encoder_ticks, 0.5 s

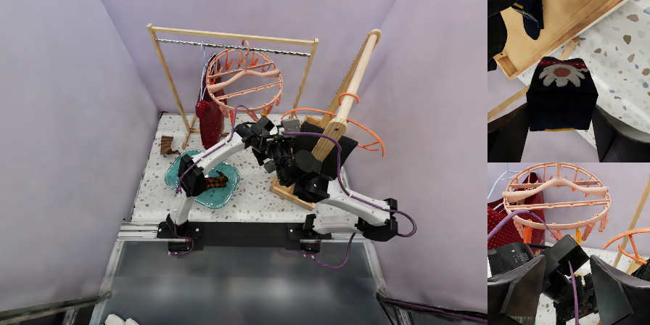R joints 70 63 73 5 59 -14, 239 -85 480, 97 18 13, 18 -98 2, 51. L joints -50 122 122 -58 19 106, 338 -122 207, 7 -58 -81, -32 75 -57, 68. Camera -169 8 973, 49 0 -87, 1 -100 1
2841,2762,2881,2106,2714,1883,51,1483,3440,3432,1390,2259,3249,68

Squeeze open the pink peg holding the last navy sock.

2841,2764,2881,2107,2714,1883,51,1481,3498,3356,1627,2361,3325,27
